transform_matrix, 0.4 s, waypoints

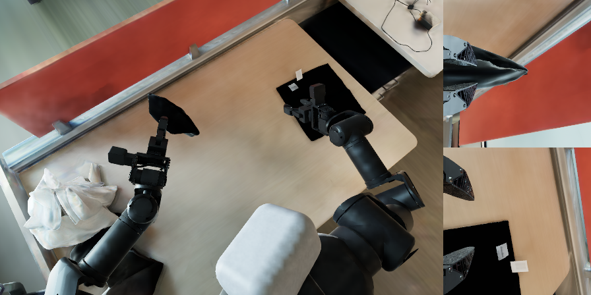R 466 -561 85, 72 -20 -67, -29 -96 -3, 71. L 612 -31 284, 74 -53 -41, 17 -44 88, 24. Camera 160 47 1130, 29 -20 -94, -58 -81 0
right matrix: 0.630 -0.293 0.719 0.466 -0.214 -0.956 -0.203 -0.561 0.746 -0.026 -0.665 0.085; gripper: 0.071
left matrix: 0.651 0.174 0.738 0.612 0.722 -0.440 -0.533 -0.031 0.232 0.881 -0.413 0.284; gripper: 0.024

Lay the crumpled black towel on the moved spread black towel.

right matrix: 0.616 -0.044 0.786 0.512 -0.062 -0.998 -0.007 -0.308 0.785 -0.044 -0.618 0.148; gripper: 0.072
left matrix: 0.651 0.174 0.739 0.612 0.722 -0.440 -0.533 -0.032 0.233 0.881 -0.412 0.284; gripper: 0.000
